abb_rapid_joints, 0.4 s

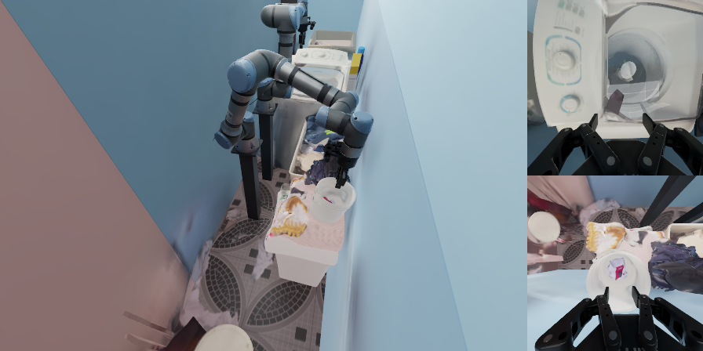R joints -111 -114 -80 -79 87 159, 546 -595 966, -7 -4 -100, 0 100 -4, 50. L joints -3 -96 -91 -83 86 90, 180 755 1051, 7 0 -100, -5 -100 0, 88. Camera 440 -1329 1738, -20 66 -73, 97 26 -4
T_ROB_R: MoveAbsJ [-110.7,-114.1,-79.7,-79.1,86.9,159.0], vmax, fine, tool0;
T_ROB_R: g_MoveTo 49.5;
T_ROB_L: MoveAbsJ [-2.9,-96.0,-91.1,-82.8,85.9,89.6], vmax, fine, tool0;
T_ROB_L: g_MoveTo 87.6;

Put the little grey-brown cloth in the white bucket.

T_ROB_R: g_MoveTo 50.5;
T_ROB_L: MoveAbsJ [-3.3,-98.6,-95.8,-75.4,90.2,89.3], vmax, fine, tool0;
